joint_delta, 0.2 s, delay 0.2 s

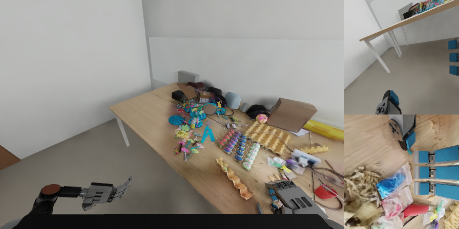R joints 65 -45 54 81 -121 -56 -32, 327 -534 9, 7 -17 -98, -88 44 -14, 13, tips -98 -74 129, -87 -93 123, -63 -110 120, -37 -125 116. L joints -80 -76 -121 74 -68 -101 8, 457 433 -93, 88 28 -37, 28 -96 -5, 144, tips -104 36 147, -157 205 127, -127 221 126, -94 234 127. Torso joints 505. Base. Camera 123 1 729, 81 0 -58, 0 -100 0

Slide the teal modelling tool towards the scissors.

R482496499505496487495502t500500500i500501500m500501499r500500500 L500500500500500500500501t500500500m500500500r500500500 B500500500
